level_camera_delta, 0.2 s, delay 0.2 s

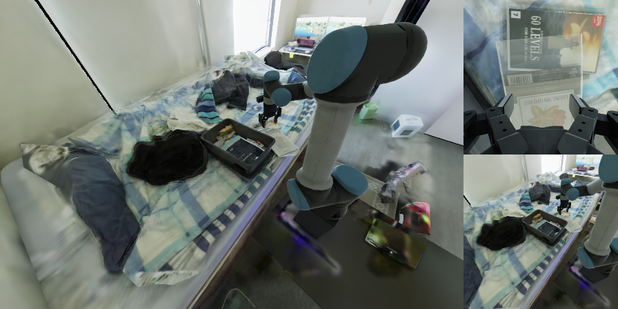R 209 631 783, 11 99 0, 92 -10 37, 70. Camera 769, -3 76 65, 100 4 0

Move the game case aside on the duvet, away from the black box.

R460543551504508498500
